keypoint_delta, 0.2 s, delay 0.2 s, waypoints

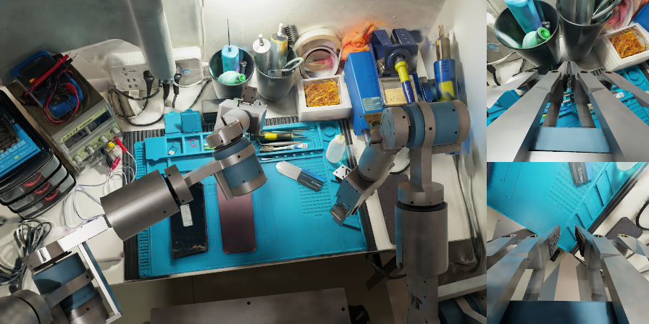R 206 941 327, 0 100 0, 75 0 66, 28. L 23 928 579, 15 76 63, 97 1 -24, 4. Camera 1000, 0 90 43, 100 0 0

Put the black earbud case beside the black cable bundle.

R500500500504500503497500497 L501533517503501498494502499
